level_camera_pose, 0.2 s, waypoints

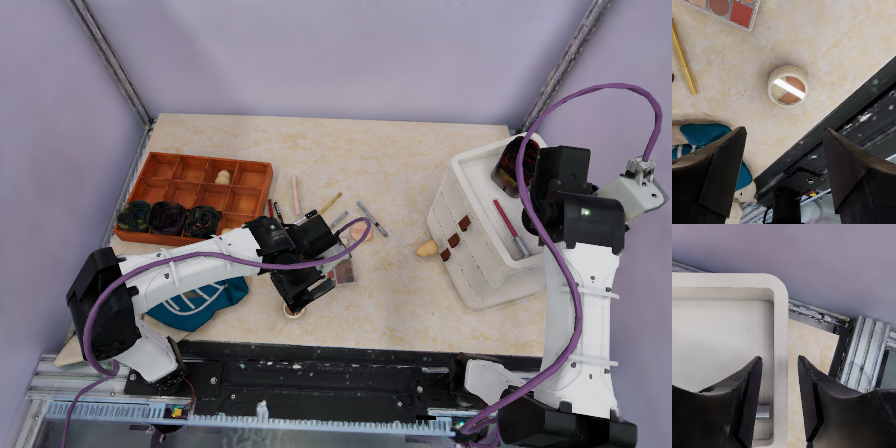R 415 584 305, 79 58 22, 28 -1 -96, 32. L -89 794 281, 16 98 10, 53 0 -85, 67. Camera 894, 1 87 50, 100 -1 0
R604646326579558522528499404032 L478699320516598510553500415067

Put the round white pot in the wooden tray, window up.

R604646326578558522527500404032 L480709321515599509554499416068
